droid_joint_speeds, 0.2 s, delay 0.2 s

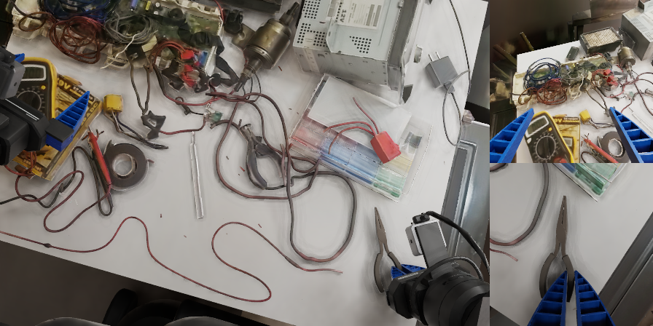R joints -36 -86 77 -131 139 -39 134, 225 -238 27, 20 25 -95, 51 -85 -11, 9. L joints 16 15 36 -142 -126 -79 -64, 333 327 194, 77 -19 -61, -24 -97 -1, 102. Camera 174 3 1000, 15 4 -99, 28 -96 0

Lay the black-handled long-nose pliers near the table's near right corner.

[0.02, 0.02, 0.01, 0.05, 0.01, 0.03, -0.02, 1.00, 0.00, 0.00, 0.00, 0.00, 0.00, 0.00, 0.00, 0.00]
